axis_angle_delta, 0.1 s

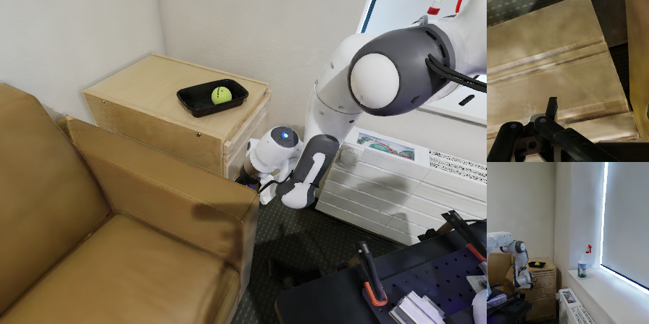R 617 218 -222, 35 22 -91, -48 88 2, 89. Camera 59 421 483, 67 -26 -70, -32 -95 5

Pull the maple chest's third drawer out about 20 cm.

position: 1.4 0.5 -0.5; rotation: -0.76 0.07 0.65 0.8
